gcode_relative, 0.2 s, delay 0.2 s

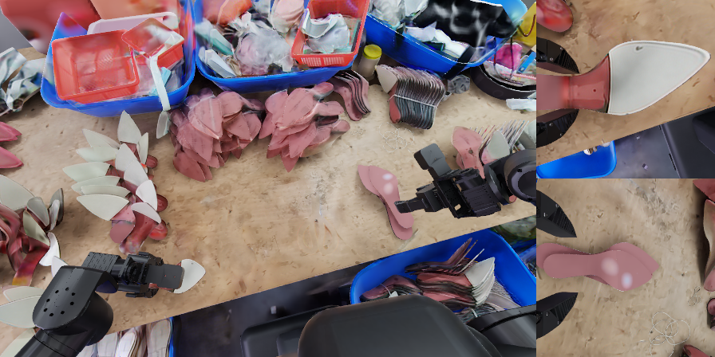R 340 -372 114, 30 5 -95, 28 -96 4, 75. L 295 375 62, 1 1 -100, -94 34 0, 50. Camera 159 80 856, 41 -9 -91, -22 -97 -1

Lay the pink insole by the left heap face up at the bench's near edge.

T1 G91 G1 X0.0 Y0.0 Z0.0 A0.0 B0.0 C0.0 S73.8
T2 G91 G1 X1.2 Y-34.7 Z-2.4 A-0.7 B0.2 C10.7 S33.0
